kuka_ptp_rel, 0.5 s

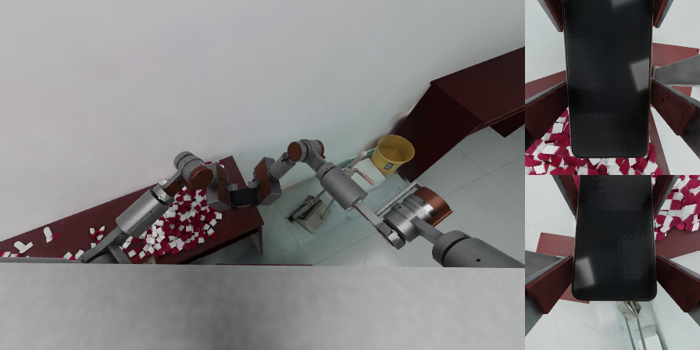R joints 139 -98 -133 -40 55 74 -72, 446 47 160, -8 49 -87, 99 16 0, 80. L joints -100 -93 133 -91 -17 84 37, 436 123 159, 6 -34 -94, -99 -15 -1, 80. Torso joints 280. Base. Camera 63 -1 974, 51 1 -86, 1 -100 -1

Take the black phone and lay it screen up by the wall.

R: PTP_REL {A1 0.11, A2 0.02, A3 0.21, A4 0.50, A5 0.23, A6 0.07, A7 -1.59}
R: GRIP(84.0)
L: PTP_REL {A1 0.00, A2 0.00, A3 0.12, A4 0.00, A5 0.09, A6 0.08, A7 -0.45}
L: GRIP(39.1)
